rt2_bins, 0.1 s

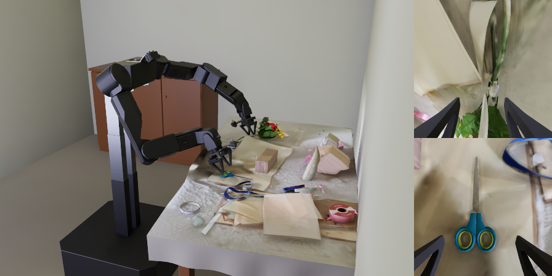R 509 -87 47, 49 -5 -87, -9 -100 0, 89. L 502 425 49, 37 -6 -93, -69 65 -32, 55. Camera 997 -1661 795, -33 88 -34, 94 35 0

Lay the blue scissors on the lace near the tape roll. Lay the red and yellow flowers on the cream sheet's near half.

0 129 127 124 128 128 128 27 129 128 125 128 128 128 114
